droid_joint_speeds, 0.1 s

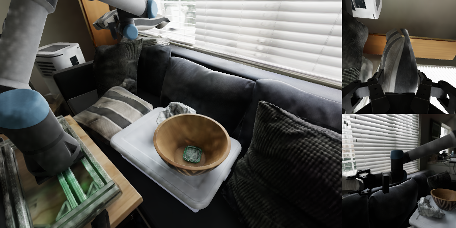R joints -160 -47 67 -22 -325 87, 641 587 586, 26 97 2, -8 0 100, 55. Camera 44 -539 764, 53 59 -61, 71 -70 -7

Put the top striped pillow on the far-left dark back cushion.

[-0.12, 0.11, -0.24, 0.24, -0.28, 0.01, 0.83]
